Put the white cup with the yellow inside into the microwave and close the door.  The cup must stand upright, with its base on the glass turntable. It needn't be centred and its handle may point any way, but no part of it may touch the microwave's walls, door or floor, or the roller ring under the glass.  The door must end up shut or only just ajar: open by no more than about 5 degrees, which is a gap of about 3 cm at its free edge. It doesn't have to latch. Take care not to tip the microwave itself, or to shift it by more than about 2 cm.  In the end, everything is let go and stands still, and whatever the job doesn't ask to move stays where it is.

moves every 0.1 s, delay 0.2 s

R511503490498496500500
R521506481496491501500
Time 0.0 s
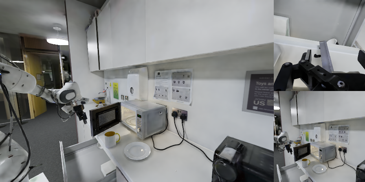C508 R389594467510598519425495566088e346504344

R532508472494487501500
R539509466492484501500
R539508465491483501500
R540506467490481501500
R541504470490479501500
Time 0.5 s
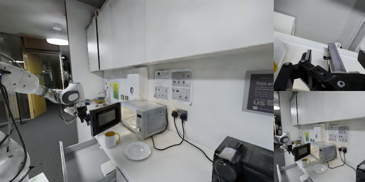C508 R398597460507599515418497557088e348503343

R536502477491482501500
R539497482490480501500
R542494485489478501500
R546490489487476501500
R549487493486475502500
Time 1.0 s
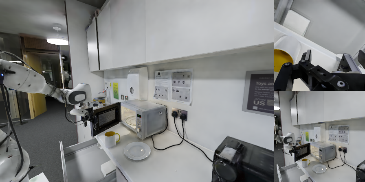C508 R411599451503600506407501537088e352503345

R550486496487474502500
R552486498488473502500
R553488497494473503500
R554490495498473503500
R547494491507477504500
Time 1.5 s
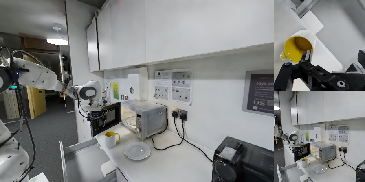C508 R427595448502600495400503505088e359501353

R540497488514481504500
R528500490521488505500
R518503490526492506500
R510505489528495506500
R505505487529496505500
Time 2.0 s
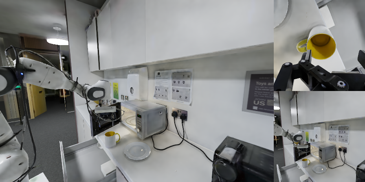C508 R443595445497600507402499482088e364501355

R503504487530497505500
R502504487530498505500
R501503489530498504500
R501503491528499504500
R499500494522499502500
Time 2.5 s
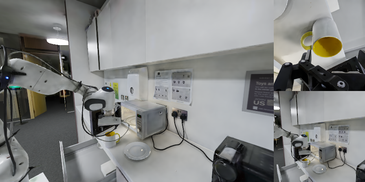C508 R448598441488591540403497478088e364502348

R499499496518499501500
R499498498517499501500
R500497499518499501500
R501497498515499501500
R501498497515499501500
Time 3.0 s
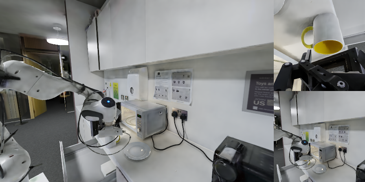C508 R450601438483578560403497476088e366502344

R501498497515499502500
R499497499512498502500
R498497500508498501500
R498496502504498500500
R498496503503499500500
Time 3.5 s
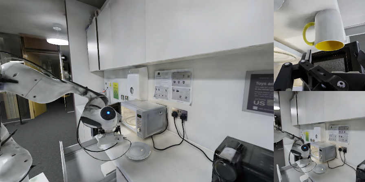C508 R451601436482568571403499476088e368503342

R498496503503499500500
R499496502503499500500
R499496501
R500497500
R500497500
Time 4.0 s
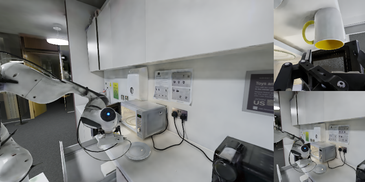C508 R450601437481567572403499475088e368503341

R500498500
R500498501
R500498501
R500498501
R500498500
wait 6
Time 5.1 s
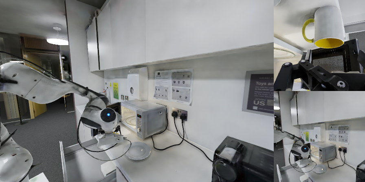C508 R450600437481566573403500475088e368503341

hold
R499506502503503501500
R498512505507506501500
R496519508510509501500
R495527508511511500500
R495532507511512500500
R495534507511513500500
R497535506511513499500
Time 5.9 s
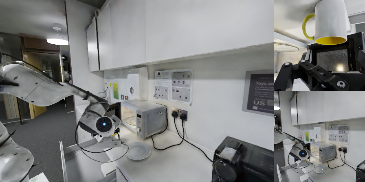C508 R449602440485554583401499483088e369503341

R498536506510513499500
R498537508509512499500
R498538511508511500500
R499535515505508499500
R501533517501505499500
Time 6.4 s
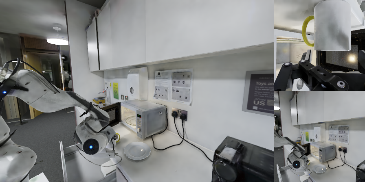C508 R447610444499537593400499500088e373503345

R503527513497502499500
R504524512496500499500
R506519511496500498500
R506518510497500498500
R504517507496500498500
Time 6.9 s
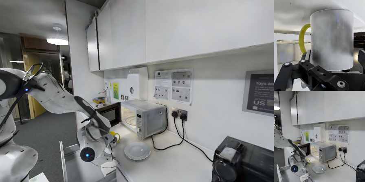C508 R446617450504532595400498505088e377503357

R503517507496500499500
R502517507496500499500
R501516508497500499500
R501517509496500499500
R501517507496500498500
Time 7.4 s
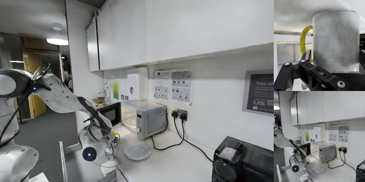C508 R447618453505531595400498506088e378504363

R501516504496499498500
R501514502496499499500
R501513500496500499500
R500512500497500499500
R500512500497500499500
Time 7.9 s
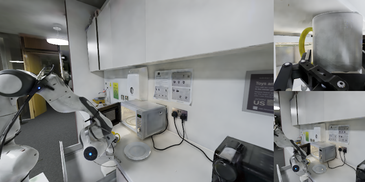C508 R447619455505532595400499505088e379504366

R500511500497500499500
R501509499
R502505499
R502502498
R502499498
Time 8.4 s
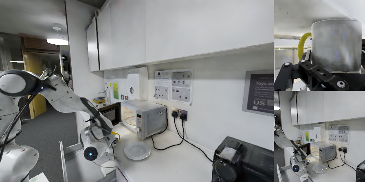C508 R447622456504534594400499505088e379504369

R501498498
R501498499
R500498500
R499498500
R499498500
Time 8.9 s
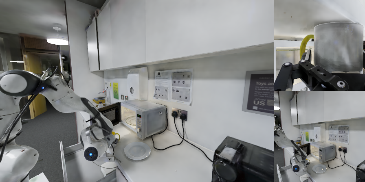C508 R448623455505535594400500505088e379505369

R499498500
R499498500
R499498500
R499498500
R499498500
R499498500
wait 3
R499501499
R499501499
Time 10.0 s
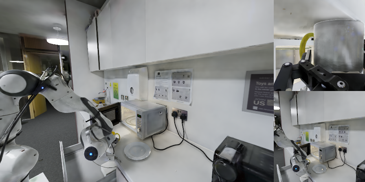C508 R448622456505534594400500505088e379505369

R498501499500500500460
R498501499500500500460
R499501499500500500460
R499501499500500500460
R499501499500500500460
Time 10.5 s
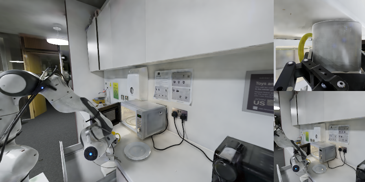C508 R447622456505534594400500506081e379504369

R499501499500500500460
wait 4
R499489499
R498478498
R498459507500502500490
R499441517501503501490
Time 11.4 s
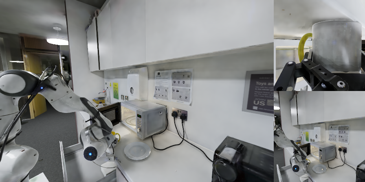C508 R447622455506535594400500506081e378504367

R502440532503505501490
R506447543504507502490
R511459550504509502490
R510475542503507502490
R512484545501507502490
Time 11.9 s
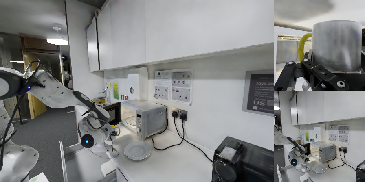C508 R447609461512536593401502513081e375503355

R517488548501508501490
R521489555500509501490
R519491548500507500490
R518492550500506499490
R519493548500507499490
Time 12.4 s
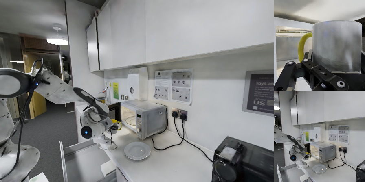C508 R449604474521534591403499523081e374503360

R519492547500507498490
R518492545500506498490
R515492539500504498490
R514493535500504498490
R513493531500503498490
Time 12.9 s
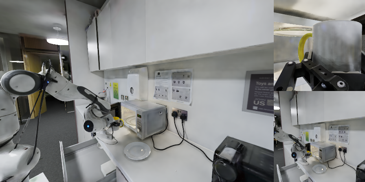C508 R452603486529535589405498531081e374504371

R512492528501503498490
R510492527501502497490
R510492526501502497490
R509493526501502498490
R509493526
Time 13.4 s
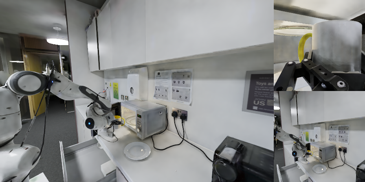C508 R454602491532536588406498535081e373505376

R508493524
R507494521
R506494518
R505494517
R505493516
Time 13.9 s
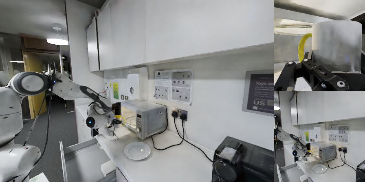C508 R455602494534536587407499537081e373506379

R505493516
R504495514
R503498510
R502500505
R502501501
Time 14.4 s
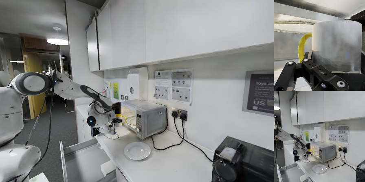C508 R456600497534534588407500536081e373506381

hold
R501499498
R501498498
R500498498
R499499498
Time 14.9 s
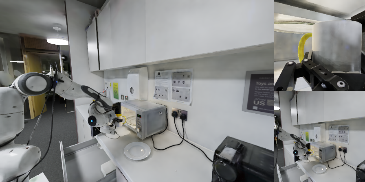C508 R457601499534534587407500537081e373507383

R499499499
R498499499
R498499499
R498499499
R498499499
R498499499
R498499499
R498499499
R498499499
R499499499
R499499499
R506499507
R513500516500501500490
R522500527
R530503537
R536508544498501499490
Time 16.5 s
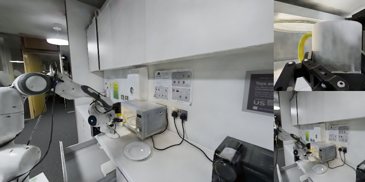C508 R457599499535534588407498537081e373507384

R540513547497502499490
R541517549496502499490
R541519549496502499490
R540521548496502500490
R541523546497502500490
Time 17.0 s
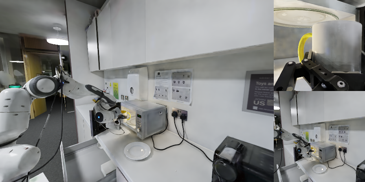C508 R467596511536532588408498539081e375513395

R540525542497502500490
R539527539497502500490
R536529535497502500490
R533529531497502500490
R527528526497502500490
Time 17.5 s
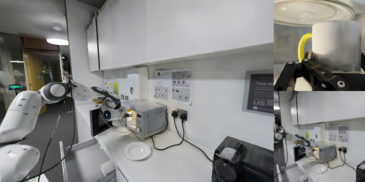C508 R478598524538532587409499541081e378523408

R523528522497502501490
R519527519497501501490
R516527516
R515526514
R513526512
